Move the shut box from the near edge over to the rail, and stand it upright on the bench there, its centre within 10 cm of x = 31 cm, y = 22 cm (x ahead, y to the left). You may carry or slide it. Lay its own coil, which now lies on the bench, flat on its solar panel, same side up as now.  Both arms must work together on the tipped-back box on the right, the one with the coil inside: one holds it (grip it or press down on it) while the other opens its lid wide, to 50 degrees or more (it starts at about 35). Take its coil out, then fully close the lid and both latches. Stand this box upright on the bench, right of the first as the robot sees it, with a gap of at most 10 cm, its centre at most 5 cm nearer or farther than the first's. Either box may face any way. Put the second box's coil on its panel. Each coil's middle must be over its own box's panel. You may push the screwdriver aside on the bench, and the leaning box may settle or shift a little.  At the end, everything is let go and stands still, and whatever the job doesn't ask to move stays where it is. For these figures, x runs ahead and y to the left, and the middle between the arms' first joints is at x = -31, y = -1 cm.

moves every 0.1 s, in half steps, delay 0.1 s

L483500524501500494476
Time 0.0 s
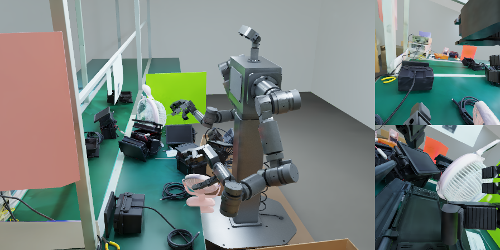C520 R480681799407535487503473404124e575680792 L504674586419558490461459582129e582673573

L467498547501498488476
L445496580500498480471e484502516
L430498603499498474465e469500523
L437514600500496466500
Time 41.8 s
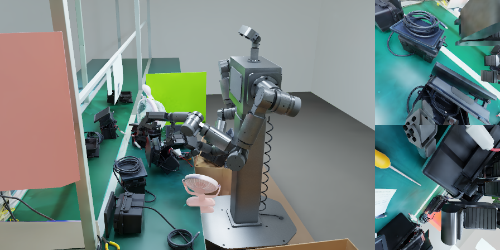C520 R479706709419559495558581510069e559678787 L460674681496598482402500522114e558668617

L480552520
L477552510500498498495
L476546499500498498495
L463524490501498494476
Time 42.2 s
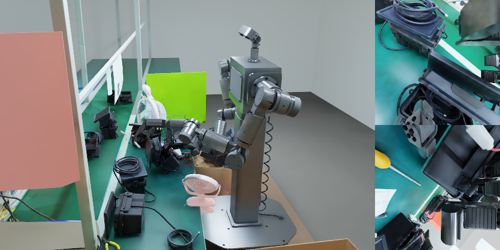C520 R479706709419559495558581510069e559678787 L456685684497598482402501521112e557667617

L450508482501498490480
L443502484505500494500
L443506486510500497494
L447516486512498497491
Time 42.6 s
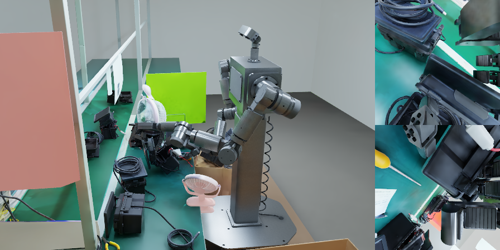C520 R479706709419559495558581510069e559678787 L446688682502599485402505521086e549662615

L449520488512498497500
L453528493512500497500
L456534493512498497500
L466540502511498495500
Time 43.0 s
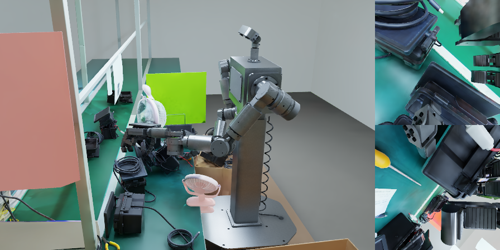C520 R479706709419559495558581510069e559678787 L435693678501599489402503521080e542655615

L473546503509498495500
L483536504
L491524507
L496512504
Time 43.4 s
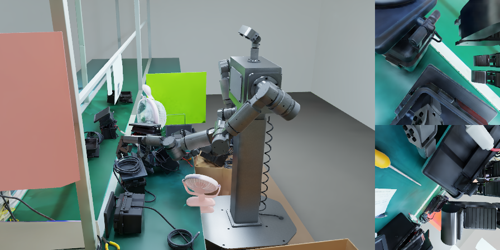C520 R479706709419559495558581510069e559678787 L430703678503600492402505520080e539649627

hold
hold
hold
hold
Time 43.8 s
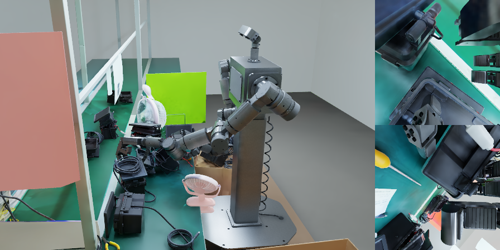C520 R479706709419559495558581510069e559678787 L430704678504600493402505520080e538647628

hold
hold
L506482501
L514464502
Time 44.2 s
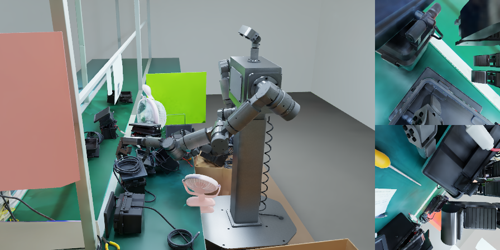C520 R479706709419559495558581510069e559678787 L430702678504600495402505520080e538648627

L524444503
L528436499
L519462496494502503500
L520476500506500501493
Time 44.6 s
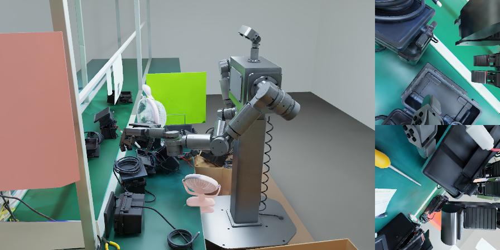C520 R479706709419559495558581510069e559678787 L435691680505600496402505521080e541655616

L536474516527498491493
L544488521538498488493
L546500523544496487492
L551506528548494483491
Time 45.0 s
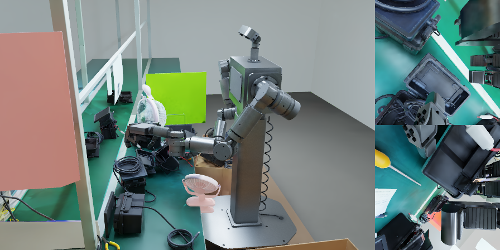C520 R479706709419559495558581510069e559678787 L442687683510598516402507520063e546659612

L549504530548496483493
L549506530548496483488
L551504530548496483492
L540504524538496486493
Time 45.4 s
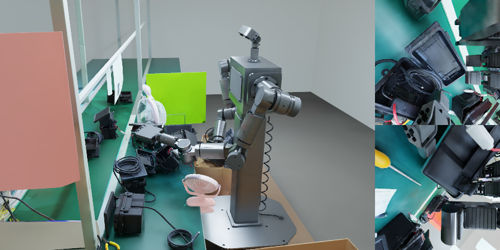C520 R479706709419559495558581510069e559678787 L452688689520585549403511520045e558667619

L528502519527498489500
L515502510515498494500
L504502502
hold
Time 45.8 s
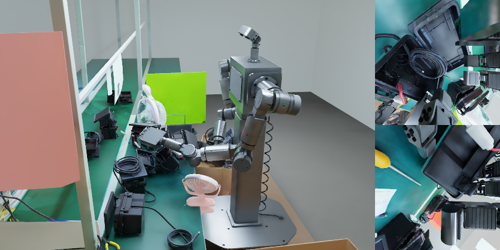C520 R479706709419559495558581510069e559678787 L457688692524574562403514521039e564669624

hold
hold
L498514502
L496528504
L491546509
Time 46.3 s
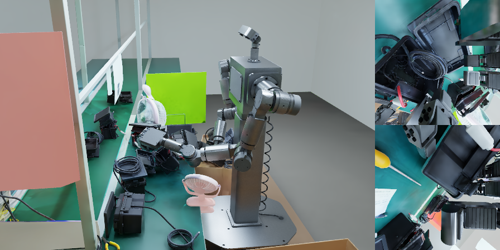C520 R479706709419559495558581510069e559678787 L456690692524575562403514520039e563669626

L487558511
L491550509
L493540507
L498536504
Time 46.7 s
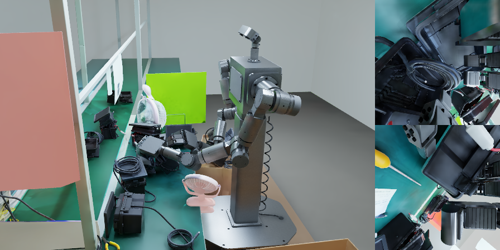C520 R479706709419559495558581510069e559678787 L455702693524575562403514521039e559665631

L500530502
L498516500500500500485
L498502500500500500485
L500498500500500500505
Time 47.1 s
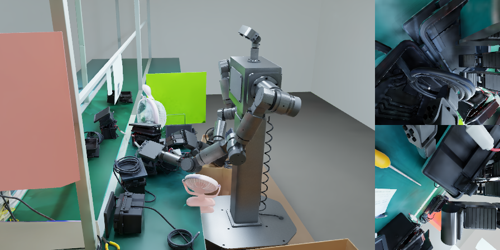C520 R479706709419559495558581510069e559678787 L455707694524574562403515521021e555662632

hold
hold
hold
L500500502500500500486
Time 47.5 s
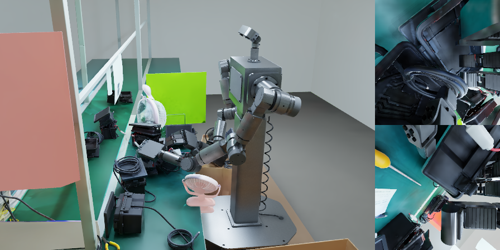C520 R479706709419559495558581510069e559678787 L454706694524574562403514521022e555662632

L500500500500500500486
L500498500500500502491
L500500500500500500495
hold
